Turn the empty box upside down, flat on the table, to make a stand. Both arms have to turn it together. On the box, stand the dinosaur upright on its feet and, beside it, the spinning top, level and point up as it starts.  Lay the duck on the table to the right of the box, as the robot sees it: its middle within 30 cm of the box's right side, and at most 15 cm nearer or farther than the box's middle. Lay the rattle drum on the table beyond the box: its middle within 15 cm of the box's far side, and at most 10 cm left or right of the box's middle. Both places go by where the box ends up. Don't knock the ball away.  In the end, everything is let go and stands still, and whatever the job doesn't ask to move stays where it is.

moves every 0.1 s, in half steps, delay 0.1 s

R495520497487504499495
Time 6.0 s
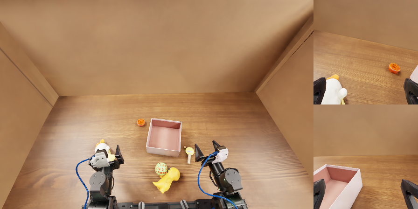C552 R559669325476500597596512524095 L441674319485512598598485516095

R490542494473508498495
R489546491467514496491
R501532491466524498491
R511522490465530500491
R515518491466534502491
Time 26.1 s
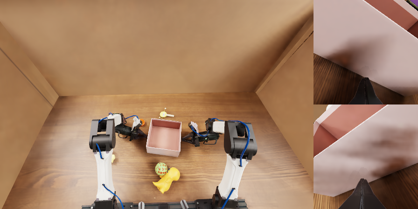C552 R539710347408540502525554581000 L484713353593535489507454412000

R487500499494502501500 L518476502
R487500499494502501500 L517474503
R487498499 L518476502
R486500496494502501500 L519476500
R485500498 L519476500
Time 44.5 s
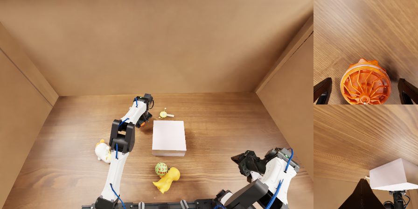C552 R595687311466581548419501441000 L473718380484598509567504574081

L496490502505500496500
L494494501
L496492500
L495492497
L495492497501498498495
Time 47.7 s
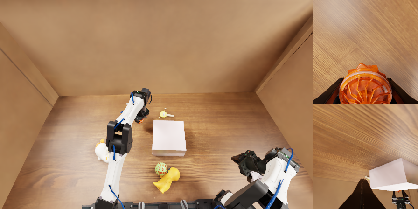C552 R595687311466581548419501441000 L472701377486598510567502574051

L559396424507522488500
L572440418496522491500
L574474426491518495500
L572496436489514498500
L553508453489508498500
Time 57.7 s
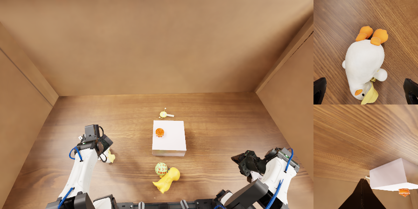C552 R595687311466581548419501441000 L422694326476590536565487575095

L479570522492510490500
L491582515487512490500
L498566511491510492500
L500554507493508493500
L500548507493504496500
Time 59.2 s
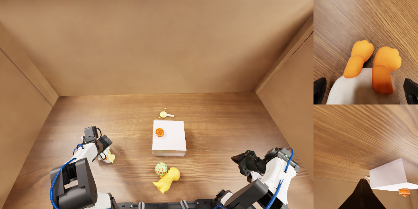C552 R595687311466581548419501441000 L417712334481591537568485572095

L502518497495500497495
L502516497495500497495
L502514497495500497491
L500512496497500498491
L500506500498500499491
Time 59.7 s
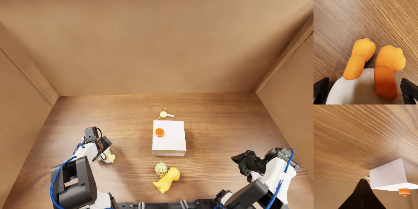C552 R595687311466581548419501441000 L417714333482592535568486572083

L500502500500500500491
L500500500500500500491
L500500500500500500491
L500500500500500500491
L500500500500500500491
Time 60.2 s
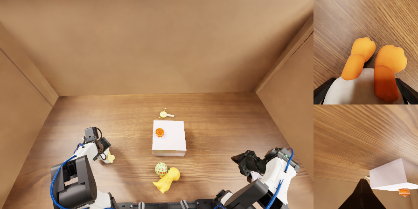C552 R595687311466581548419501441000 L417714333482592535568486572070

L500500500500500500491
L500500500500500500491
L500500500500500500491
L500500500500500500495
L500500500500500500495
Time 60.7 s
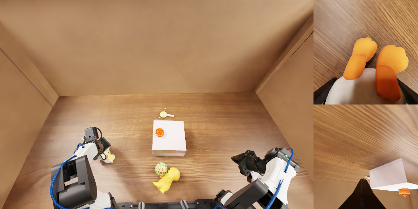C552 R595687311466581548419501441000 L417714333482592535568486572067

L500500500500500500495
L500500500500500500506
hold
hold
L500482500
L500462500
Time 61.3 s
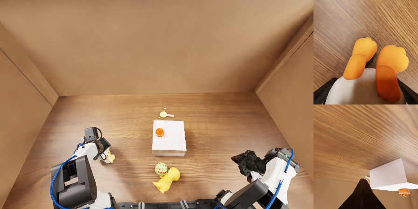C552 R595687311466581548419501441000 L417715333482592535568486572067

L503424502
L505388510507500504500
L527362524513506506500
L551354527516510505500
L571382522514510504500
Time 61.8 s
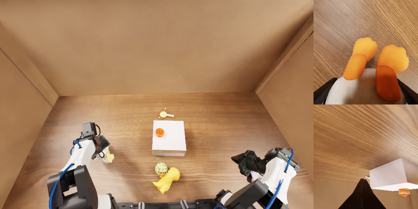C552 R595687311466581548419501441000 L421702330486594529570488571067

L572408516514506504500
L570428508511504502500
L548442506511498502500
L550444507511498502500
L559444503509500501500
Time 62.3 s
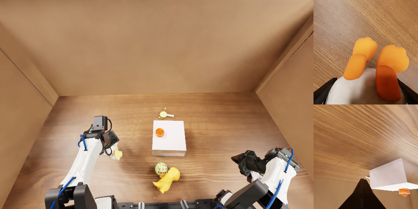C552 R595687311466581548419501441000 L436690331489594532576487564067

L573442503509504501500
L552446506513500501500
L555450503512498500500
L560452497510500499500
L577450498510502499500
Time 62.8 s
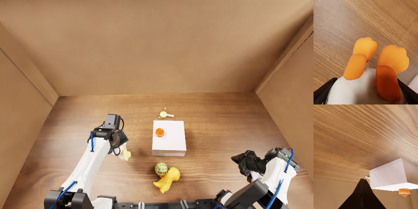C552 R595687311466581548419501441000 L449685330492595531580487558067

L556454501510500499500
L555456499511498497500
L561460496508500498500
L580460493508504498500
L558466498508500498500
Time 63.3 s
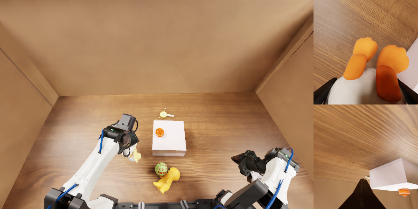C552 R595687311466581548419501441000 L464681328496595532584485552067

L558474498506500499500
L563476494504500500500
L580474493504504500500
L559474496
L558476498506500499500
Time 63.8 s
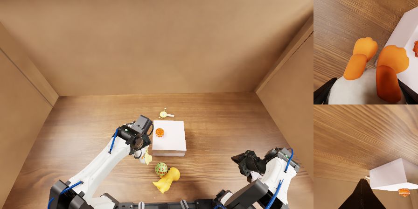C552 R595687311466581548419501441000 L481678325500595532588485544067

L564476495506502499500
L581476491506506499500
L560478495
L560480495504502500500
L565480493504504500500
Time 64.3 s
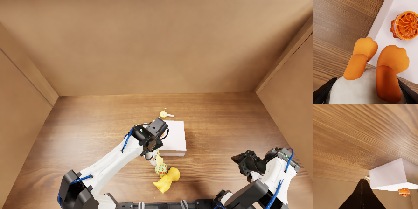C552 R595687311466581548419501441000 L493677323503595532591484539067

L582480492507508500500
L560482495506504499500
L560482495506504501500
L567482494506504501500
L585484491506508501500
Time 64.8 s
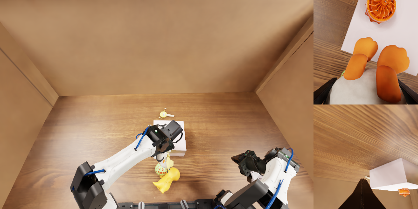C552 R595687311466581548419501441000 L507677321505595531594485531067

L561486493506504501500
L560488497507504500500
L568488497509506501500
L583490495508510502500
L563492494506506501500
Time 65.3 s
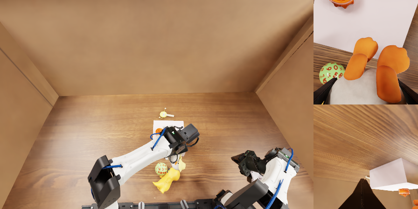C552 R595687311466581548419501441000 L523677320507595532596485523067

L562492498506506501500
L570492501509506501500
L586496501509510501500
L563500497508508502500
L559504503508508502500
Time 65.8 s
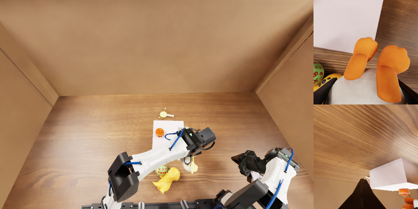C552 R595687311466581548419501441000 L538680319508594532598486515067

L565506509508508502500
L580512512510512504500
L560512506507510504500
L554518512507512504500
L555520522508512502500
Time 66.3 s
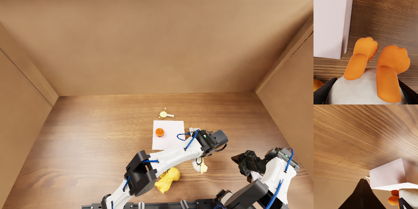C552 R595687311466581548419501441000 L552685321509594532599487509067

L564530530510516504500
L546526521507512504500
L536534525507512504500
L537534532508512502500
L545544542509514501500
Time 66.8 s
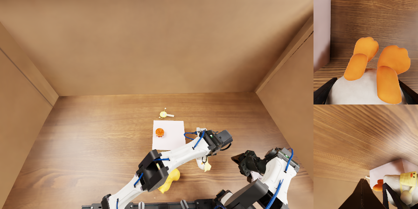C552 R595687311466581548419501441000 L560693325510594533599489502067

L533538534506512501500
L521542534505510503500
L519538533506508499500
L522536533504508498500
L514534523502508501500
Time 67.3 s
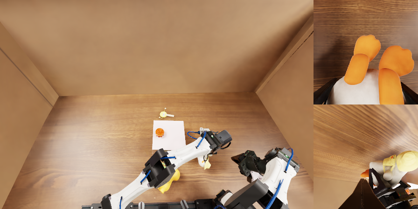C552 R595687311466581548419501441000 L567704332512593535599489495066

L510534514
L511526509
L509520505
L499526502
L496526500
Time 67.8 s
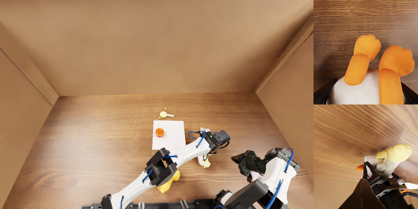C552 R595687311466581548419501441000 L569709334514593535599488492066

L494530499
L494532499
L494532499
L494530499
L494524499
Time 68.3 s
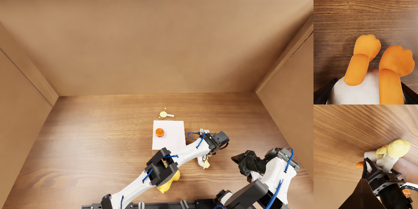C552 R595687311466581548419501441000 L569712334514593535599488492066

L494520499
L494516499
L494516499
L494516499
L496516500
L496514500
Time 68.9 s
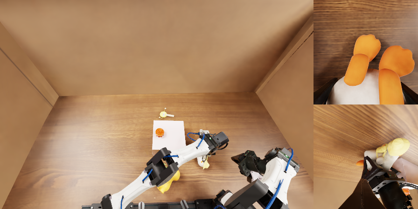C552 R595687311466581548419501441000 L569713334514593535599488492066

L496512500
L496510500
L496510500
L496508500
L496508500
L497508498
L497508498
L497508498
L498508499
L498506499
L498506499
L498506499
L498506499
L498504499
L498504499
L498504499
L498504499
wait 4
L498502499500500500530
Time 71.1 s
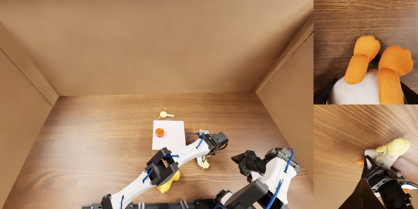C552 R595687311466581548419501441000 L568714334513593535599489492066

L498502499500500500530
L502496501501500498515
L507478504501498494500
L507478504501498494500
L507478504501498494500
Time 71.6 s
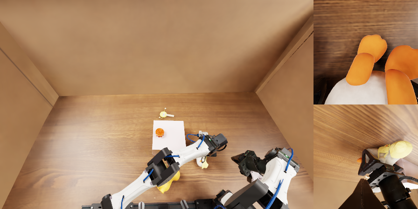C552 R595687311466581548419501441000 L567717334511593534599492491094

L507478504501498494500
L507480504503498495500
L507480504
L507480504
L504452498
L502422492
L504396490502500492500
R483500497503492499540 L514372490506500487500
R465502495503482499540 L513360480507500485500
R452502494503476499540 L513354475509500482500
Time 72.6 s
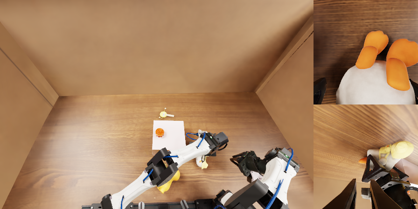C552 R594687311465581548420501440038 L563709331505595531600497493095

R453504492503478499540 L516376477511500483500
R451504491503476499540 L505380477512502484500
R448504489503474499523 L489384479515502488500
R442506488503470499508 L473378479515502491500
R455506489503476499500 L477398484514500492500
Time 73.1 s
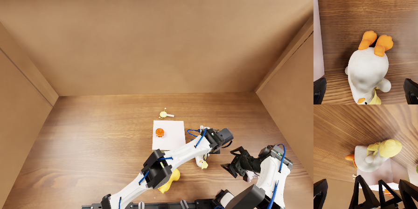C552 R586687310460581543430503429090 L562693329510593534599492493095

R455506489503476499500 L462416489513502494500
R454506488503472499500 L444432491512504496500
R446506485504470500500 L434428497515504495500
R458506488502476501500 L448428501514504492500
R459504486502476501500 L440432510516506493500
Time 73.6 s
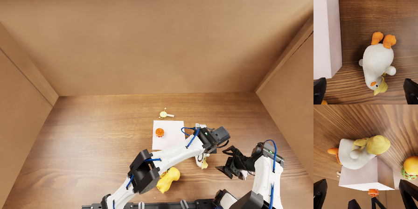C552 R578687309454581537443505418091 L553682326513591539599489492095

R456504487503474499500 L430446511518506494500
R451506484504470500500 L415450509517508496500
R460506485502476501500 L433452506514508497500
R460506485502476501500 L433452506517508496500
R458506484502472501500 L429460505517508496500
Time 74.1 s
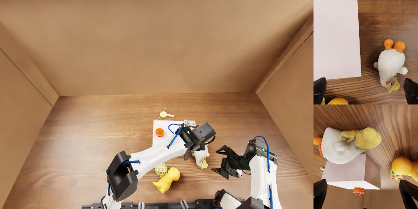C552 R571688308449581530457507410091 L540675328517588545599486490095

R454506483503470499500 L414464503517508499500
R463506484502476501500 L433464506515508498500
R464506482502476501500 L433466501517508499500
R461506483502474501500 L429472501518508502500
R455506482503470499500 L413476500518506502500
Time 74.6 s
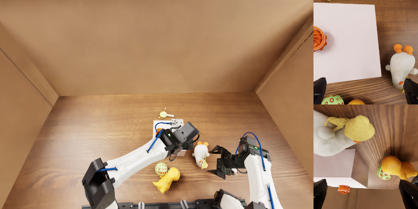C552 R564688307445581522473508404091 L525671329520584551598484487095

R466506483503478499500 L432472503516506501500
R467506484503478499500 L432472500517504503500
R463506484502476501500 L429478501518504504500
R458508481502472501500 L415480501520502505500
R469508486503478499500 L433478501518502504500
